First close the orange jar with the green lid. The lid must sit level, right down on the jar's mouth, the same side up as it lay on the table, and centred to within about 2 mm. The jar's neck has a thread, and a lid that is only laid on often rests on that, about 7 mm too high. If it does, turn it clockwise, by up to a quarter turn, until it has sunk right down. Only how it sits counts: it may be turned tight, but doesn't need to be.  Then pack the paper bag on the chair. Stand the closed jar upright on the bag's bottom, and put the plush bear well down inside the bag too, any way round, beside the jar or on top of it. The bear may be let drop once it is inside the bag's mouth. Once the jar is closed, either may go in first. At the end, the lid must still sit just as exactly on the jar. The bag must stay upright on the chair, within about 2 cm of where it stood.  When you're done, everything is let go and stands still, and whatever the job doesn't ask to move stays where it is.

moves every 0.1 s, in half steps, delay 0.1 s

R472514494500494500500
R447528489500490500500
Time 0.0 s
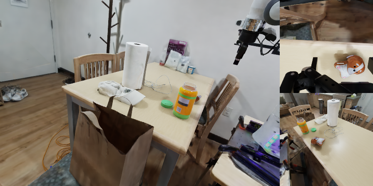C524 R643523449512596524448527419088e701446335

R421542484496468501500
R409548483493448502500
R411548484491432504500
R419542484488426505500
R430538485486424505500
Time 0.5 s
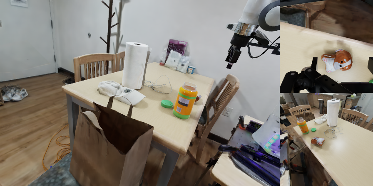C524 R629531446506597524475525406088e703443342

R433534486487422503500
R435532486487420503500
R437530487489420501500
R439530489489420501500
R440528492490420499500
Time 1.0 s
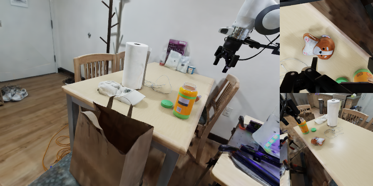C524 R617537443495599516528517405088e705439355

R442526492490420497500
R441524496490420497500
R440522498491420495500
R440522500491422495500
R438522499491422493500
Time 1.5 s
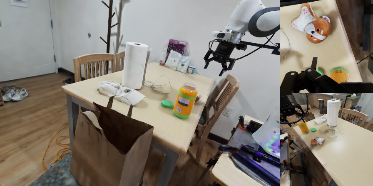C524 R609542441492599508567511427088e703437366

R435524501491422493500
R434524500494422492500
R432526500494422492500
R429530501496422493500
R425532500496422491500
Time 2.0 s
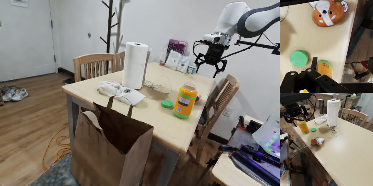C524 R598548438496600501596504473088e692433379

R417536500498422491500
R409542498498420491500e378484545
R383556495500442494500
R361570493501464496500
R346578493503482497500
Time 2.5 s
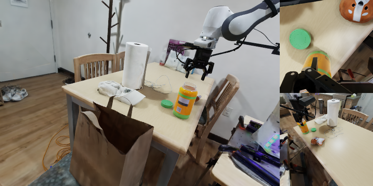C524 R583556434498600498600502509088e673431384

R343586496504492495500
R362592503506496493500
R379598510506496493500
R415596514505496495500
R442594515505496497500
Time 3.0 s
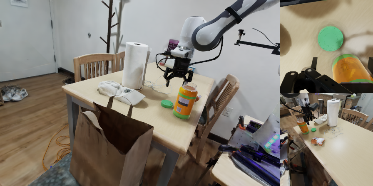C524 R559574430501600499599499512088e640435380

R467576516
R479558515
R484530512
R485510510
R484498506
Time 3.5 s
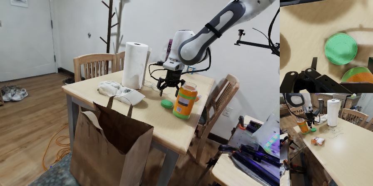C524 R558583431503600501599497513088e628441378

R484494504498500506500
R487494503
R489496501
R491496502
R494496500
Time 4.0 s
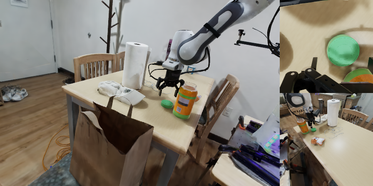C524 R556583432501600500599499513088e627441378

R496498499
hold
hold
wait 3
R508514500
R516528502
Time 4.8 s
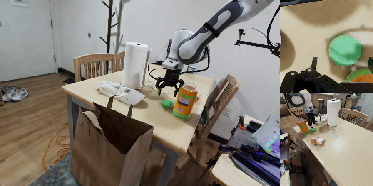C524 R556583432500600500599500513088e626442378

R522544504
R528556506
R522560504
R516558502
R508550500
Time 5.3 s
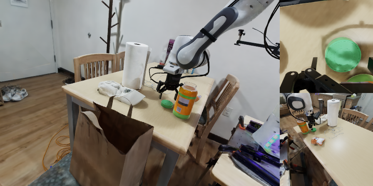C524 R558590432500600499599500513088e623444379

R506540502
R503526503
R501516502
R499508504
R499504504
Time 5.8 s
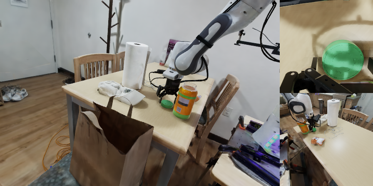C524 R559595432500600500599500513088e620446380

R499504504
R499504504
R498504501
R498504501
R498504501
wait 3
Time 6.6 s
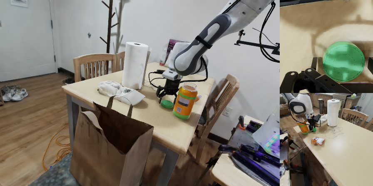C524 R559596433501600500599499513088e620447380

hold
hold
R501498498500500500460
R502498499500500500460
R502498499500500500460
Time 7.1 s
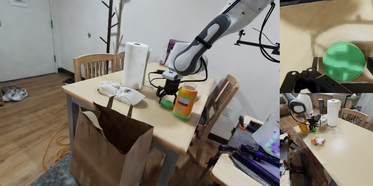C524 R559596433501600500599499513075e619447380

R502498499500500500460
R502500499500500500460
R502500499500500500460
R502500499500500500460
hold
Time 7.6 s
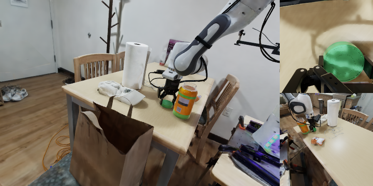C524 R559595433500600500599500513069e621446379

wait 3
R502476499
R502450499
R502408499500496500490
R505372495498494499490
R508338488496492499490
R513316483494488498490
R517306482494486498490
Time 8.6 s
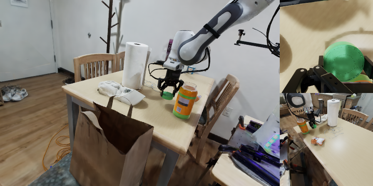C524 R557577435500600502598499520062e632439379

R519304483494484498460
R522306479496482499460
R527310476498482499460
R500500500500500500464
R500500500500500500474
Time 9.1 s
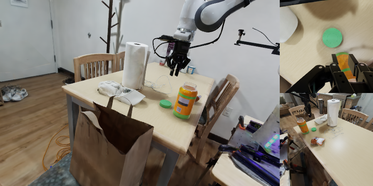C524 R557545431497600499595503532016e654431382

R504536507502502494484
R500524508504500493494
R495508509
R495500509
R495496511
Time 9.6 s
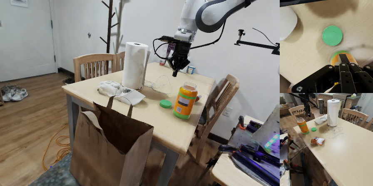C524 R558550431500600499595500531000e654431382

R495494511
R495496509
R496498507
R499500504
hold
